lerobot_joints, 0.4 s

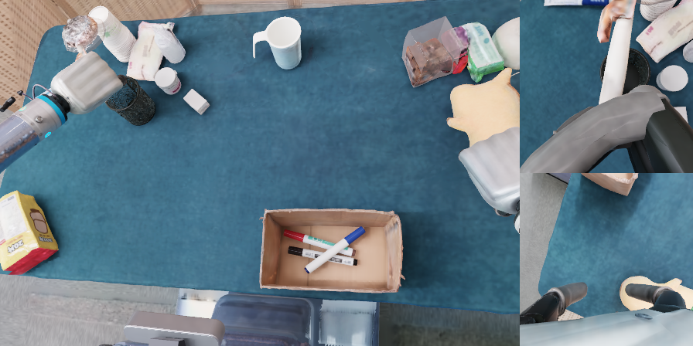R joints -22 -51 80 -114 -50 -10 -69, 333 -400 237, -9 -4 -99, 88 47 -10, 43, tips -14 94 120, -31 131 144, -34 76 91, -46 75 79, -60 76 58. L joints -56 -51 -7 -99 57 32 58, 496 300 206, 20 36 -91, 73 -68 -10, 17, tips 0 98 109, 20 123 138, 25 79 87, 42 76 78, 55 79 64. Camera 161 -191 859, 27 21 -94, 11 -98 -18
{"right_j1.pos": -22.3, "right_j2.pos": -50.9, "right_j3.pos": 80.2, "right_j4.pos": -114.4, "right_j5.pos": -49.9, "right_j6.pos": -10.4, "right_j7.pos": -68.6, "right_grip.pos": 41, "right_thumb_x.pos": -14.0, "right_thumb_y.pos": 94.2, "right_thumb_z.pos": 120.5, "right_index_x.pos": -31.4, "right_index_y.pos": 130.8, "right_index_z.pos": 143.8, "right_middle_x.pos": -33.7, "right_middle_y.pos": 76.0, "right_middle_z.pos": 90.7, "right_ring_x.pos": -45.6, "right_ring_y.pos": 74.6, "right_ring_z.pos": 79.4, "right_little_x.pos": -60.3, "right_little_y.pos": 76.1, "right_little_z.pos": 58.2, "left_j1.pos": -56.1, "left_j2.pos": -51.2, "left_j3.pos": -7.1, "left_j4.pos": -98.9, "left_j5.pos": 57.0, "left_j6.pos": 32.4, "left_j7.pos": 58.3, "left_grip.pos": 16, "left_thumb_x.pos": 0.4, "left_thumb_y.pos": 97.9, "left_thumb_z.pos": 109.3, "left_index_x.pos": 20.2, "left_index_y.pos": 123.3, "left_index_z.pos": 137.8, "left_middle_x.pos": 25.1, "left_middle_y.pos": 79.4, "left_middle_z.pos": 87.1, "left_ring_x.pos": 41.6, "left_ring_y.pos": 76.2, "left_ring_z.pos": 77.9, "left_little_x.pos": 55.3, "left_little_y.pos": 78.6, "left_little_z.pos": 63.9}

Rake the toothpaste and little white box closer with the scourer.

{"right_j1.pos": -22.3, "right_j2.pos": -50.9, "right_j3.pos": 80.2, "right_j4.pos": -114.4, "right_j5.pos": -49.9, "right_j6.pos": -10.4, "right_j7.pos": -68.6, "right_grip.pos": 47, "right_thumb_x.pos": -13.8, "right_thumb_y.pos": 94.5, "right_thumb_z.pos": 120.1, "right_index_x.pos": -31.4, "right_index_y.pos": 130.1, "right_index_z.pos": 143.7, "right_middle_x.pos": -33.7, "right_middle_y.pos": 76.0, "right_middle_z.pos": 90.7, "right_ring_x.pos": -45.6, "right_ring_y.pos": 74.6, "right_ring_z.pos": 79.4, "right_little_x.pos": -60.4, "right_little_y.pos": 76.1, "right_little_z.pos": 58.3, "left_j1.pos": -50.8, "left_j2.pos": -50.4, "left_j3.pos": -9.2, "left_j4.pos": -90.4, "left_j5.pos": 75.9, "left_j6.pos": 27.5, "left_j7.pos": 43.3, "left_grip.pos": 0, "left_thumb_x.pos": 0.4, "left_thumb_y.pos": 97.9, "left_thumb_z.pos": 109.5, "left_index_x.pos": 20.2, "left_index_y.pos": 124.1, "left_index_z.pos": 138.0, "left_middle_x.pos": 25.1, "left_middle_y.pos": 79.4, "left_middle_z.pos": 87.1, "left_ring_x.pos": 41.6, "left_ring_y.pos": 76.2, "left_ring_z.pos": 77.9, "left_little_x.pos": 55.3, "left_little_y.pos": 78.6, "left_little_z.pos": 63.9}
